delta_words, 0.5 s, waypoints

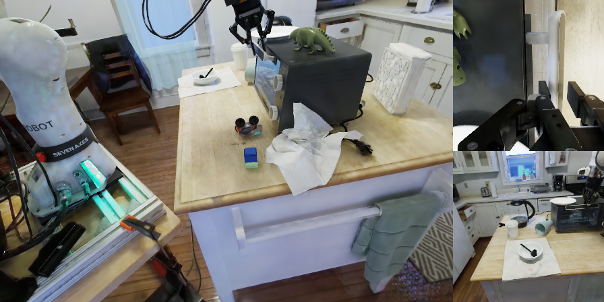R 76 184 735, 22 98 1, -97 22 -7, 26. Camera 392, -7 61 79, 99 12 0

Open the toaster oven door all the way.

R left 90 down 30 near 10 tipaway 1 cw 3 tipright 15 open 1
